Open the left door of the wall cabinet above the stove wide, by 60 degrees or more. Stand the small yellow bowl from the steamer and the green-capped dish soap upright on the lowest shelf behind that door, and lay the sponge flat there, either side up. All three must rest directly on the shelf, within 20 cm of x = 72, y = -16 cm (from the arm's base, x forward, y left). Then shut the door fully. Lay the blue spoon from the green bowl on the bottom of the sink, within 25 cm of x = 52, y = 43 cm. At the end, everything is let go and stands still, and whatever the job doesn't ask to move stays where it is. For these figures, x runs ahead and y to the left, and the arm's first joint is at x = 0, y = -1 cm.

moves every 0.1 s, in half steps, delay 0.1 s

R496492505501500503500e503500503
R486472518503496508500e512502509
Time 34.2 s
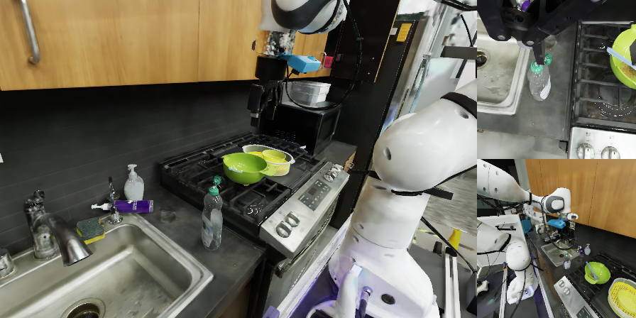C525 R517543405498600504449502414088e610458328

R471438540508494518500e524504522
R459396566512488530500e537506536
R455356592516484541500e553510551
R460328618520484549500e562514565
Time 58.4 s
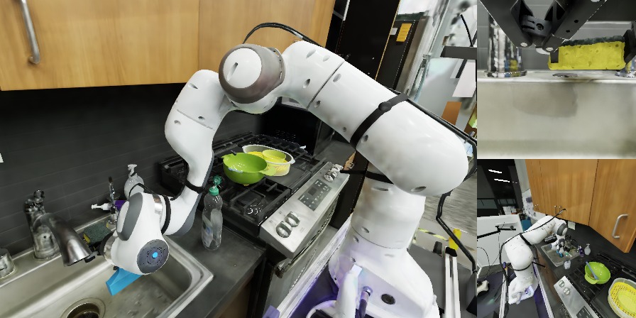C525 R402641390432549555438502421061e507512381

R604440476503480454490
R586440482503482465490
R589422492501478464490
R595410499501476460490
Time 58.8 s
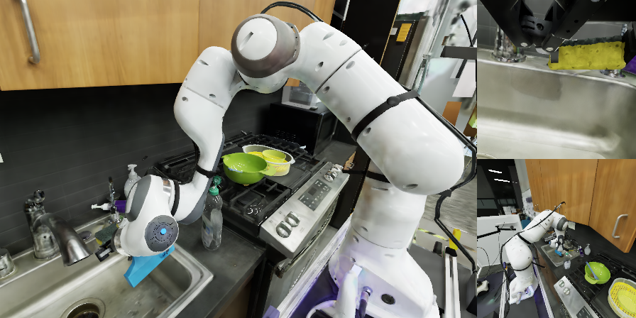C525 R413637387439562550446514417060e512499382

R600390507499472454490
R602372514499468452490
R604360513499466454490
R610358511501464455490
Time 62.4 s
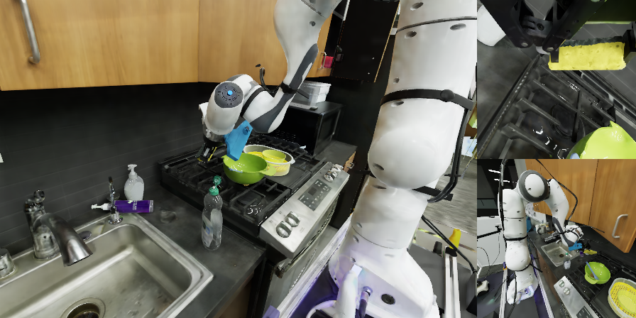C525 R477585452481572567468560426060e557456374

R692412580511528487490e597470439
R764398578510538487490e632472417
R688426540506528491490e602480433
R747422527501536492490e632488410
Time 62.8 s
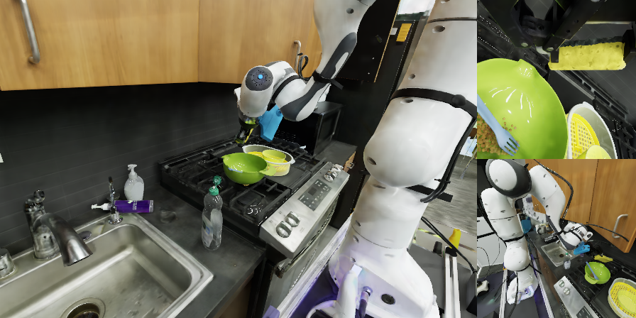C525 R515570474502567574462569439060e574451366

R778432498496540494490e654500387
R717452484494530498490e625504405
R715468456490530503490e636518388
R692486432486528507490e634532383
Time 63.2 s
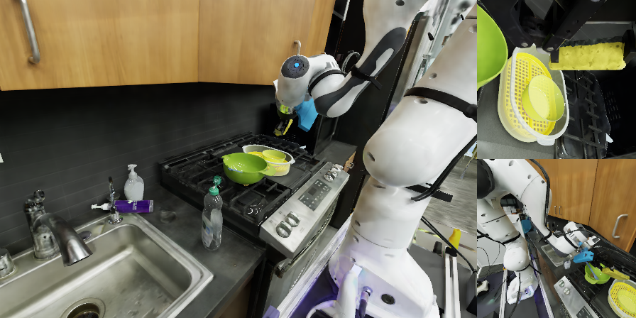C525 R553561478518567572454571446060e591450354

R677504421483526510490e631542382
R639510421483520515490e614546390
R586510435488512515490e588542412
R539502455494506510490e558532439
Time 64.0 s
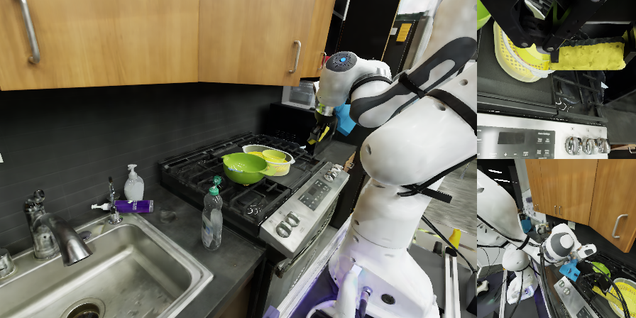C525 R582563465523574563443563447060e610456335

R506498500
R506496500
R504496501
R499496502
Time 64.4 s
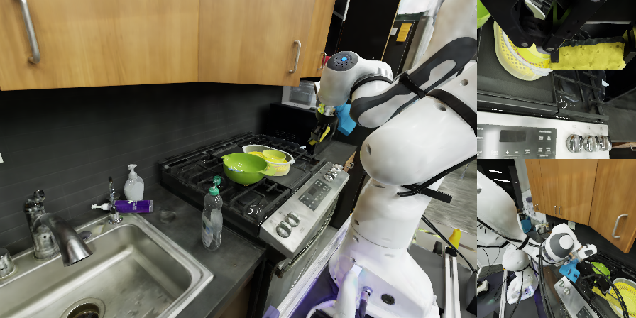C525 R583563465523575562442562447060e611457335

hold
R496500500
R496500500
hold
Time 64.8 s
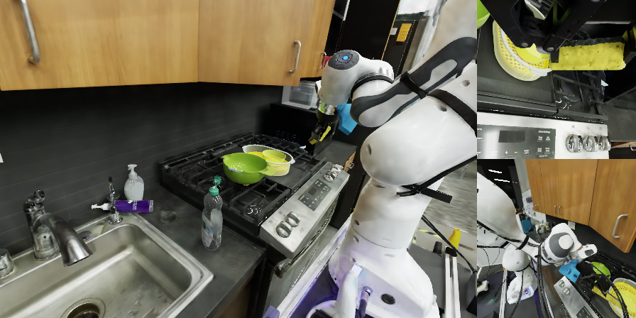C525 R583562465523575562442562447060e612457335

hold
hold
hold
R502492507e501500503
R499466525504500500490e512504503
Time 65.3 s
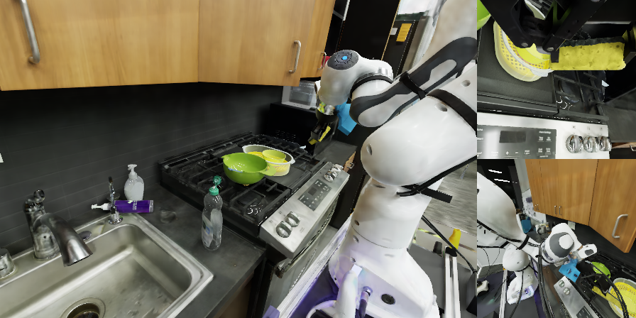C525 R583562465523575562442562447060e612457335

R497426552510500502490e527512502
R496380582515500506490e547522506
R494338603517500511490e567532511
R493308611515500517490e584544520
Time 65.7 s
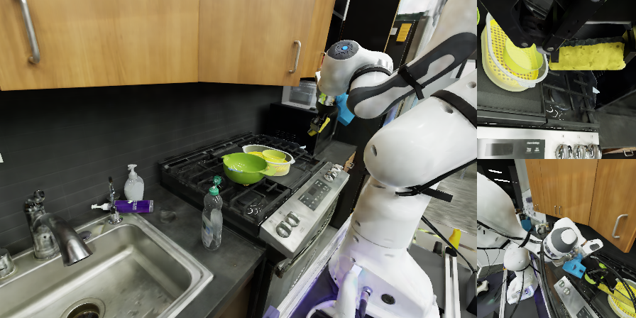C525 R582552472522573565440563450060e616459335

R493292609512498524490e598556534
R492292602506492535490e608568553
R491306593496486542490e613580574
R488332585487478549490e611590600
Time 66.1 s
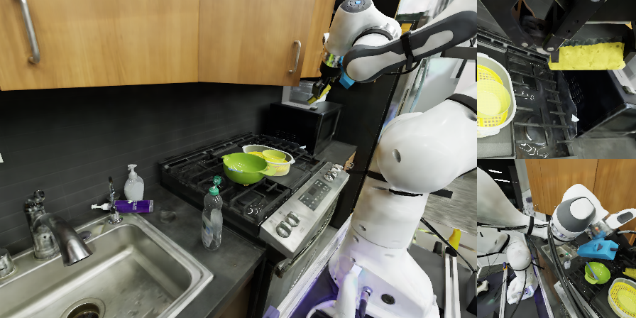C525 R581524487512572568433557452060e629467340

R480364578478470556490e604602625
R466400575469458561490e590610649
R449434570466448564490e570618667
R433464566463440567490e547624680
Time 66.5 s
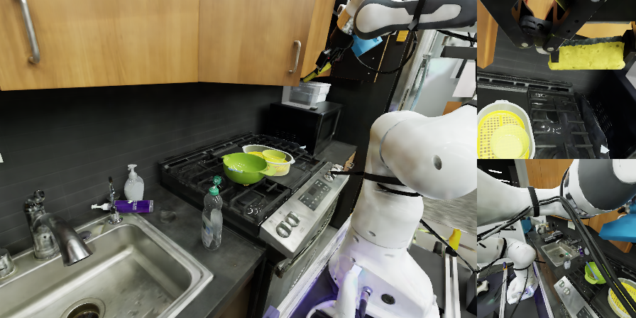C525 R578507496481580556430529435060e644481356

R416486559463434567490e522626685
R406502553465432568490e499624682
R402508547469434567490e477618672
R405510540473440563490e461608654
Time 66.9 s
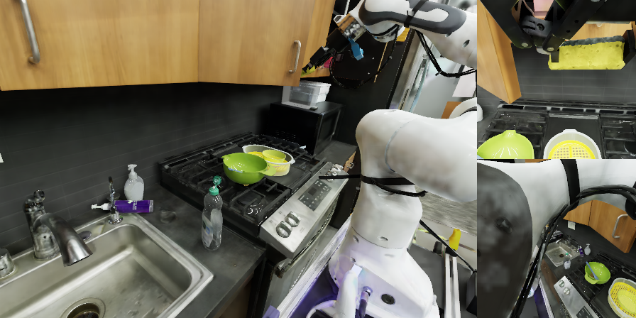C525 R563511501440577523454491412060e648498381

R418508534478448556490e451594631
R436500531483460549490e450576605
R458488531489472539490e455554577
R486474531494486526490e466528547
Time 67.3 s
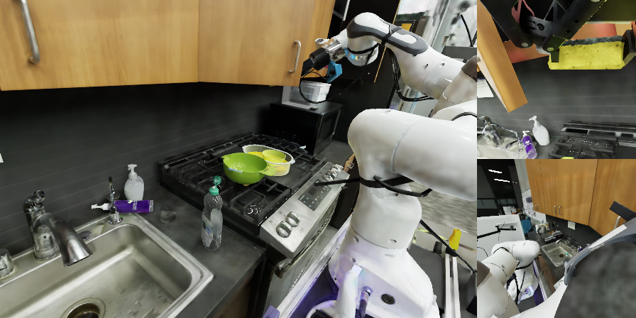C525 R546520502419557489490468406060e642513401

R512460530501498513490e480504522
R527452530505506504490
R536450529506510500490
R537450527505512498490
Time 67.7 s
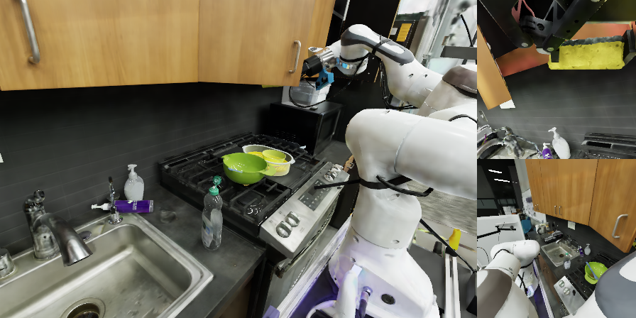C525 R541522502415548480501463407060e639519407

R535452527506512496490
R533454526506512496490
R530460523506510496490
R522476515503508493490
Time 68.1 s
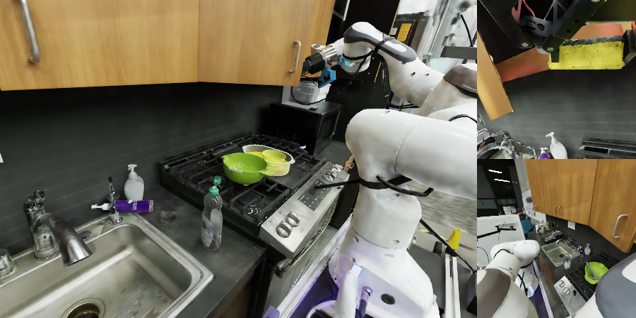C525 R543518504414547483500465406059e639519406

R512490507500506494490
R506502502498504495490
R500506500
R498510499
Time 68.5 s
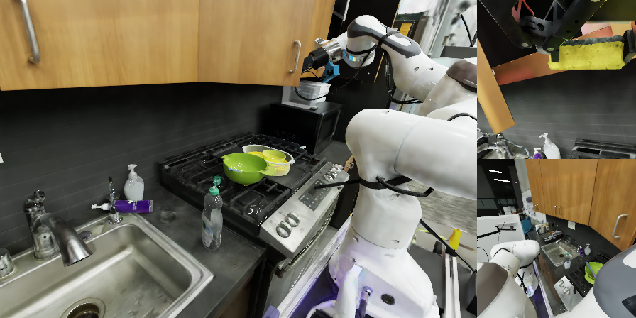C525 R546515506414550486496467406059e639516406

R498510499
R498510499
R498506499
hold
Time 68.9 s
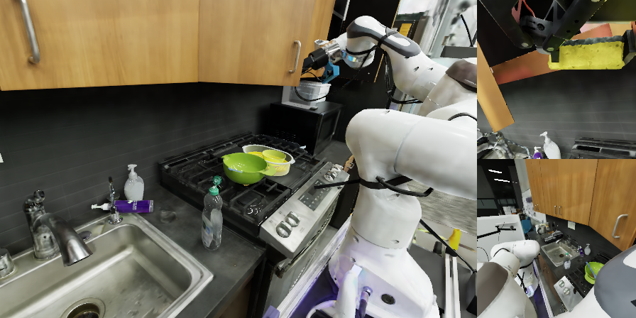C525 R546516506415550485496465406059e639516406

hold
hold
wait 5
R465468486500488506490
R427438473499478513490
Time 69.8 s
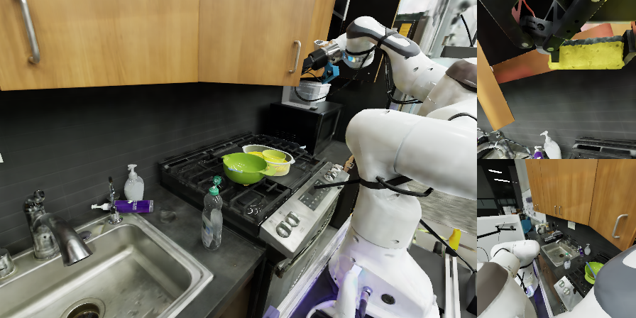C525 R545516505415550485496465406059e638516406

R393410460498466516490
R375396457496460520490
R382394449495466517490
R396396442497474514490e441458535
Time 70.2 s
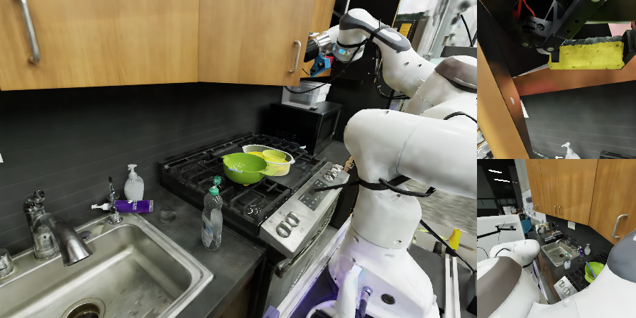C525 R531506498414544473511465407059e633514411

R450416431506486507490e497460490
R500436423517496500490
R528456429522502498490
R535468421530510495490
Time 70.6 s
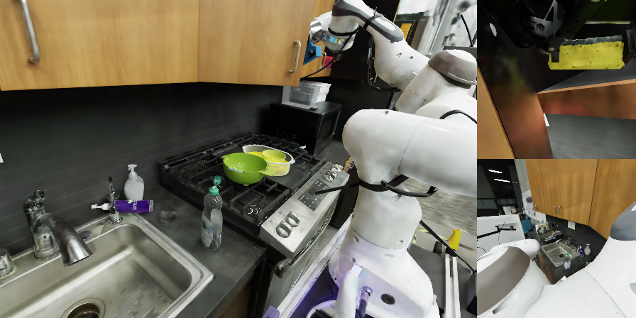C525 R521494489415542467521468407059e630511412

R531474411537512493490
R517482423535512492490
R510486420539514489490
R504488418539518488490
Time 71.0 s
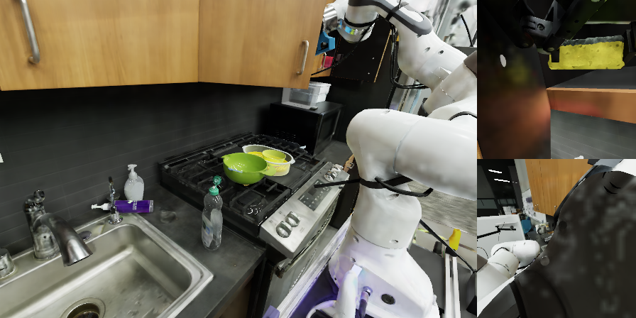C525 R527489478415548478515482403059e641509400

R499492431532518489490e552474407
R498490424531522486490e548468394
R497492421530528484490
R495494431526526484490
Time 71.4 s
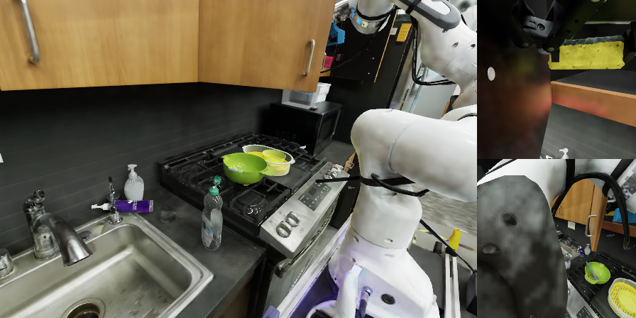C525 R528487466417555493506497400059e649506387

R491496424524530484490
R486496421521534485490
R484496431520532487490
R479498427518536488490
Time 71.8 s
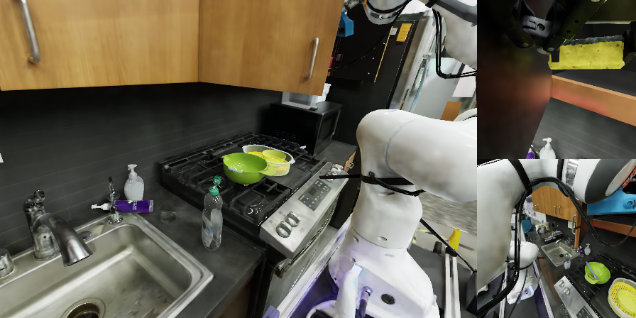C525 R527485455421561511492508401059e653502372

R474500425514540491490
R474500436512536492490
R470502439509536495490
R471502448505534498490
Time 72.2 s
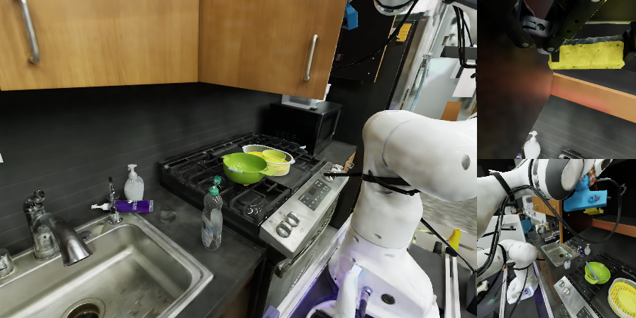C525 R524484443428564528476515404059e654498358

R471502459504532501490
R475500466503528503490
R479498477503526503490
R482496484505522504490
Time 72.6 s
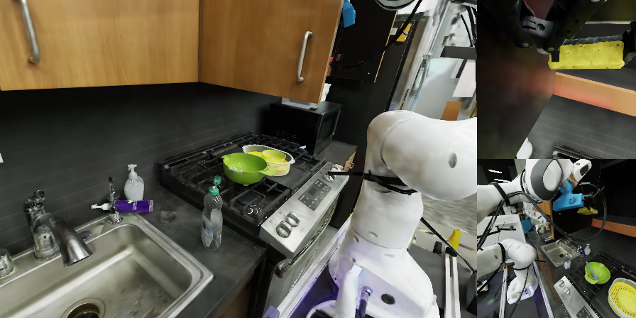C525 R520485435433564538462516409059e653494348

R485494490505518504490
R486494492504516506490
R490494494502514505490
R490494494503514503490
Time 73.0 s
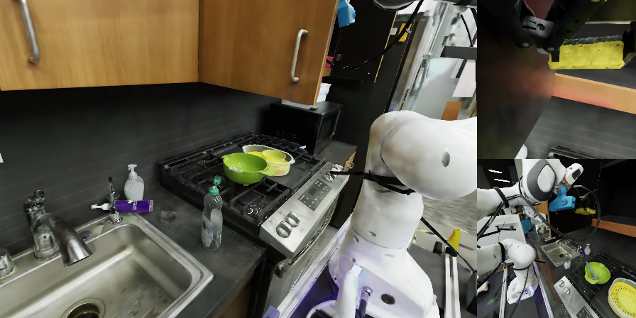C525 R517486432436563544454515412059e652492343

R490492494505512504490
R490490498505512504490
R491490501505508504490
R496490505504506501490
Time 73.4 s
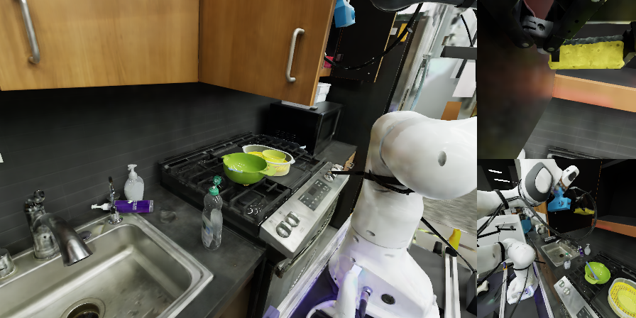C525 R516486430437562547450514415059e651491341

R497490507
R499490508
R499488508
R500490506
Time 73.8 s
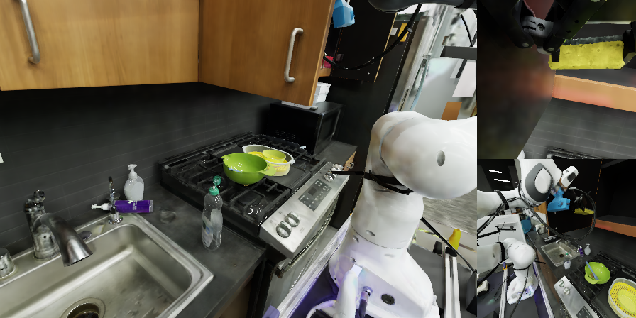C525 R516486430437562548449514415059e650490340

R500492506
R500494504
R500496504
R501496503
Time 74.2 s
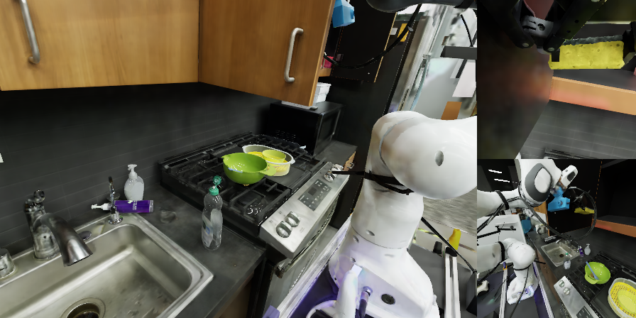C525 R515485430438561549448515416059e650490339

hold
hold
hold
hold
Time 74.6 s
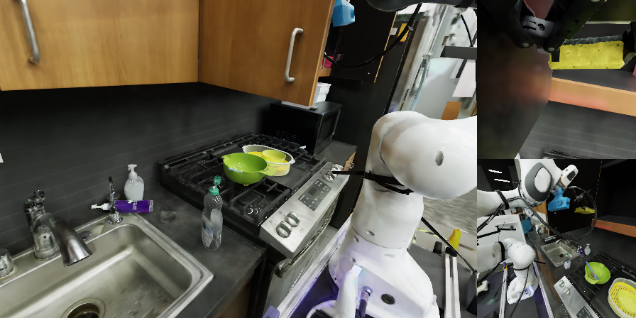C525 R516485430438561550448515416059e650490339

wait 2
R489508523497490512490
R477512547495482524490
R464520570494478526490
R449528575495476524490
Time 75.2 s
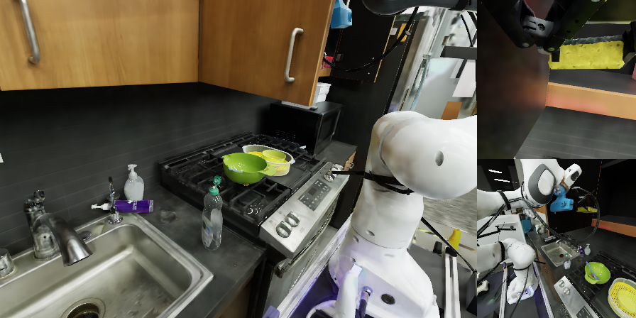C525 R515484435434557548448511415059e650489342

R439528573496476520490
R433522572498480516490
R429516575501482513490
R429514577502484512490
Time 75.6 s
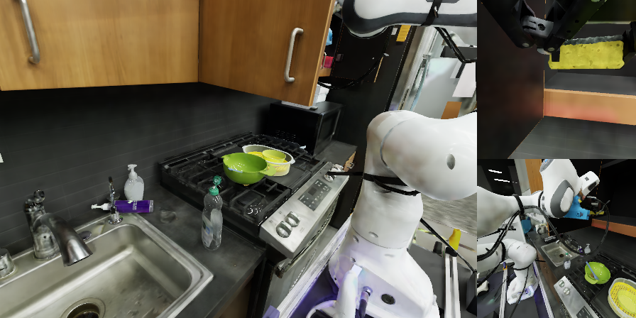C525 R508489446424551540455502411058e649487354

R424514578503486510490
R422514577501488509490
R419516575502488507490
R415516570503488508490
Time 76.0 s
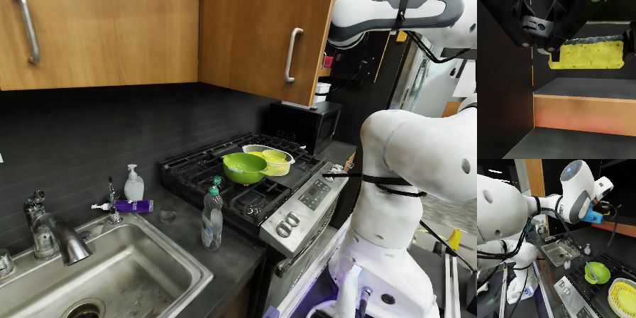C525 R499491457419547536459499409058e644482368

R409516563503488508490
R406518558501490509490
R405524551501490509490
R406528547501490509490
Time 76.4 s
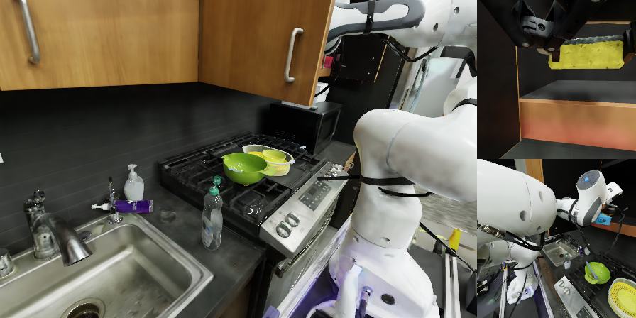C525 R487494466416544533463497407058e635479382

R405532544501490509490
R406536542502492507490
R406538542500494504490
R406540542
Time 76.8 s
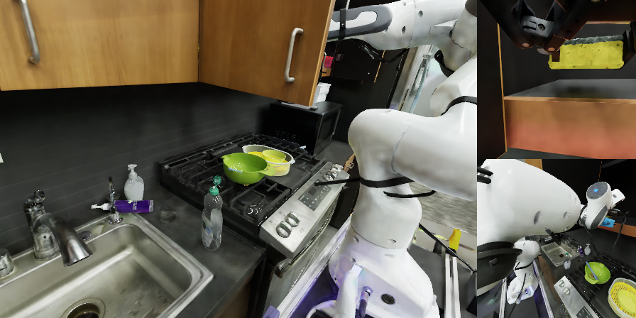C525 R474499472414541530466496406058e625477393

R430538530
R455534521
R478526513
R490522509
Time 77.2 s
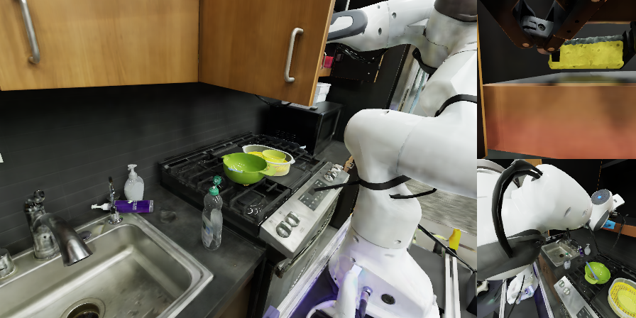C525 R465504475414541529466496406058e616476399

R493516506
R492514503
R491514501
R489514500
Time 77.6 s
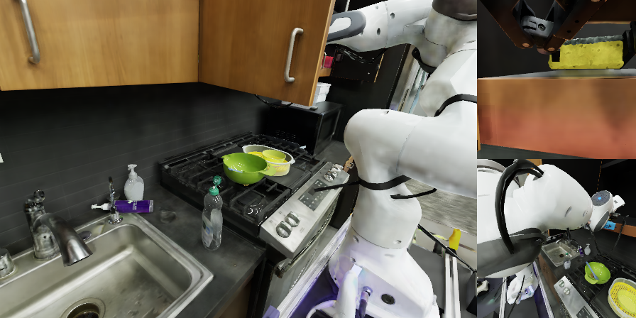C525 R466505476414541530466496406058e616475399

R489514500
R490512498
R490508498499498502525
R493508497499498502525
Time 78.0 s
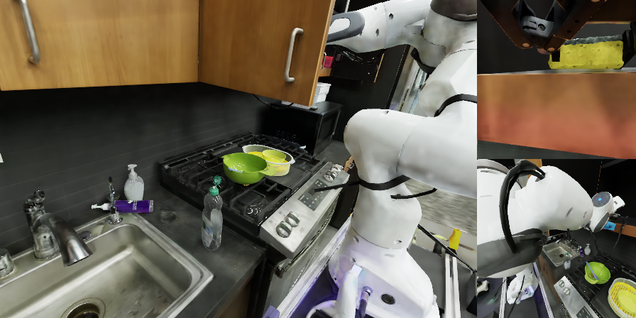C525 R465506477414541530466497406058e615476400

R493506497499498502525
R494506498500498500520
R498504499500498500511
hold
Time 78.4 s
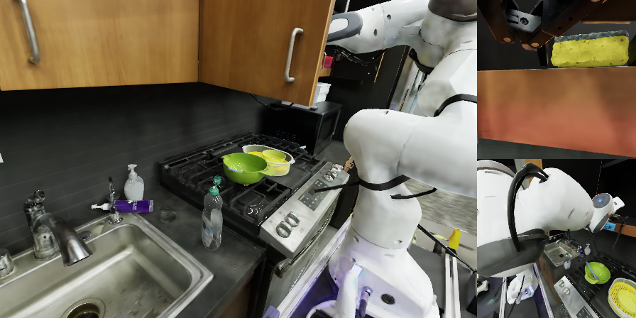C525 R464507476413540529467496406083e615476400

hold
hold
hold
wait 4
R530478488
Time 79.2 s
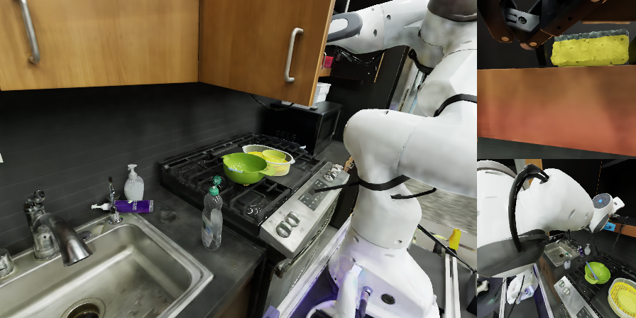C525 R464507476413540529467496406084e615476400

R558458478499498497500
R581452463497492492500
R590458452496488488500
R584470445496486488500
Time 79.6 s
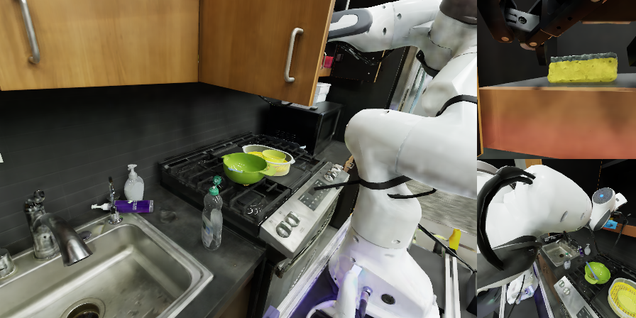C525 R470501476414541528468497405084e621478398

R558484452497488492500
R545494451495488491500
R536500452495490491500
R534502453495490490500
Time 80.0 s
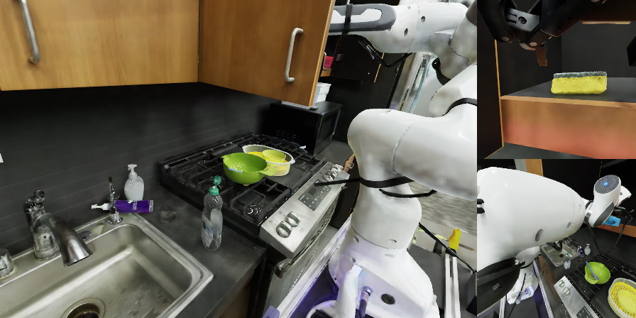C525 R479497472414544524472497404084e630483394

R534502457497492490500
R532504463497494490500
R528506466497494490500
R526506467497496490500
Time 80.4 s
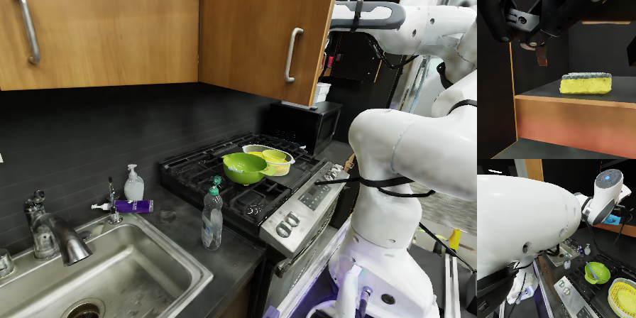C525 R483496469414546520475496403084e634485392

R526506467497496490500
R526508467497496490500
R523510470497496490500
R518510475498498493500
